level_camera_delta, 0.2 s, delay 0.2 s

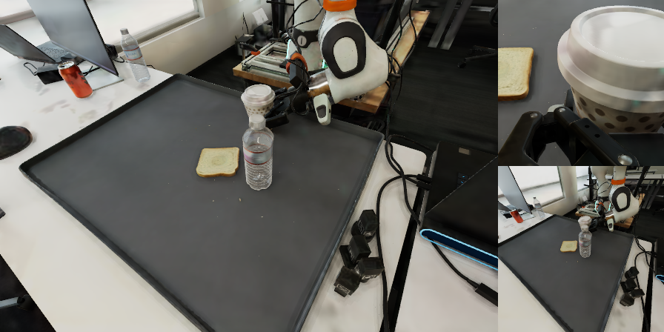R -8 412 592, -90 41 11, 12 -1 99, 76. Camera 463, -5 73 69, 100 6 0

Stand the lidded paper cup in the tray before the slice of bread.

R497501504500500504513
